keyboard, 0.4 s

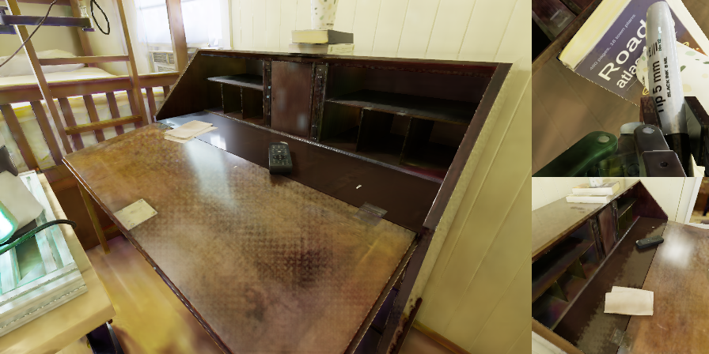R 103 -147 740, 24 80 55, -19 -51 84, 19. Camera 286, 0 48 88, 100 0 0

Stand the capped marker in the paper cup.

> d8 r54 w43 k6 q10 l11 x19
